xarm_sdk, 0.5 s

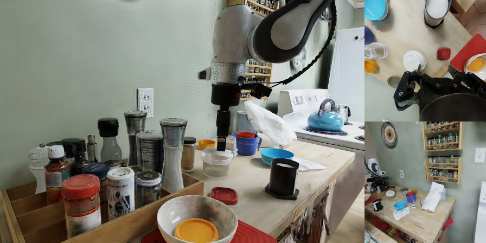R 401 313 119, 3 -1 -100, -61 79 -3, 87. Camera 42 780 292, 73 -66 -19, -66 -75 3
arm.set_servo_cartesian([401.2, 312.5, 119.1, -178.5, 1.2, -142.4])
arm.set_gripper_position(847)

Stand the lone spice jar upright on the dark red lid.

arm.set_servo_cartesian([469.4, 286.6, 154.3, -180.0, -0.1, -141.3])
